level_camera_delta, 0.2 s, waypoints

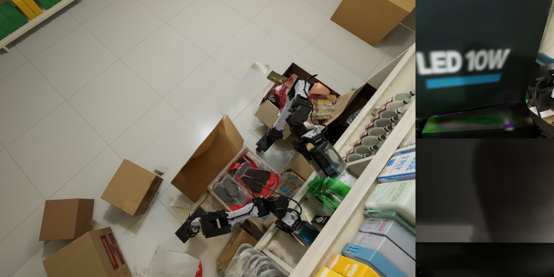R 425 1073 -115, 71 15 -69, -69 -2 -72, 69. L 466 880 208, 49 13 -86, -87 0 -49, 60. Camera 1640, 0 95 30, 100 0 0

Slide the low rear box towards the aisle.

R515485465499498498495 L500500500500500500495
